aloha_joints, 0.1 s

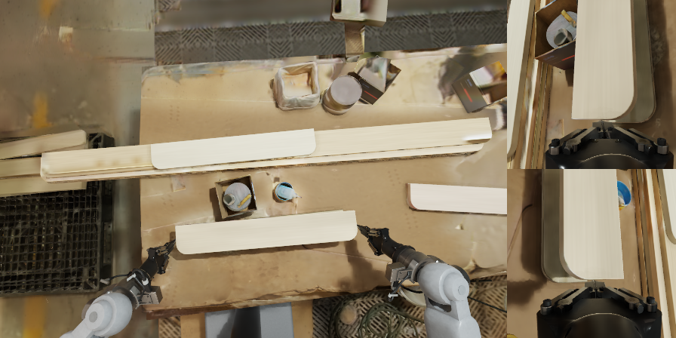R joints -135 9 109 103 15 3 -66, 438 -423 143, 44 32 -84, 89 0 46, 0. L joints 136 8 -109 -128 -25 38 47, 434 204 145, 47 -31 -83, -88 -5 -47, 0. Camera 522 -72 1088, 14 -1 -99, -7 -100 0
[2.381, 0.139, -1.907, -2.239, -0.437, 0.656, 0.820, 0.00, -2.356, 0.151, 1.898, 1.804, 0.263, 0.048, -1.153, 0.00]

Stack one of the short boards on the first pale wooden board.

[2.450, 0.138, -1.856, -2.269, -0.423, 0.614, 0.723, 0.00, -2.396, 0.154, 1.837, 1.820, 0.256, 0.097, -1.058, 0.00]
